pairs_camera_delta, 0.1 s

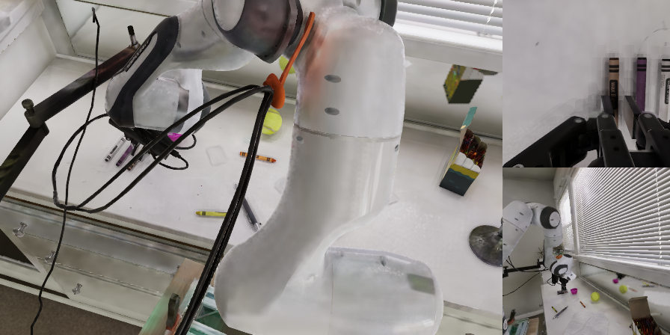R -267 -35 1071, -43 55 72, -84 -54 -10, 17. Camera 846, 0 -61 -79

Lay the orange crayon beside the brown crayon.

position x=+26 y=-13 z=-23 rotation rx=+2.2 ry=-1.8 rz=-5.7 grip=+2
